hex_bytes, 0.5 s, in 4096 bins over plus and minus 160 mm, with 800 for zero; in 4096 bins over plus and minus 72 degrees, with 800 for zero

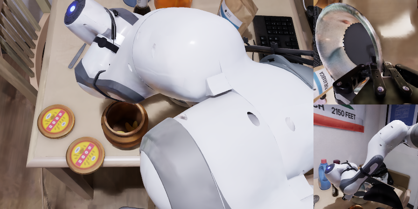R 41 772 463, 55 83 6, -82 55 -13, 14. Camera 853, 4 90 43, 100 -4 0

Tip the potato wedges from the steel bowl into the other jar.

7FF8018017FD804803FFF
